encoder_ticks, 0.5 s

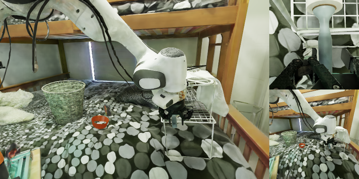R joints -3 23 -10 -115 42 150 89, 659 -125 201, 35 20 -92, 67 -73 10, 50. Camera 210 -486 533, 52 80 -30, 83 -55 -4
2012,2309,1931,741,2528,3760,3063,50

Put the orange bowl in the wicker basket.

2011,2299,1925,731,2530,3756,3055,50
